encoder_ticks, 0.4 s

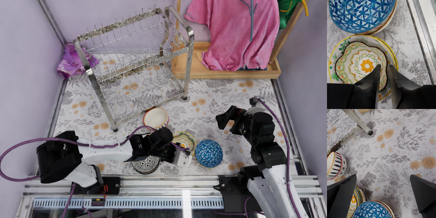R joints 8 28 27 -25 -7 26, 228 -236 176, 87 24 -42, 5 -90 -42, 91. L joints -68 83 37 4 19 37, 110 -43 76, -1 -77 -63, -91 27 -31, 15. Camera -181 12 965, 50 1 -87, 0 -100 -1
2143,2368,2356,1764,1973,2339,91,1271,2993,2473,2090,2264,2472,15

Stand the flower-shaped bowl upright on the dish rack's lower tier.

2143,2368,2356,1764,1973,2339,91,1274,3008,2474,2092,2266,2467,15
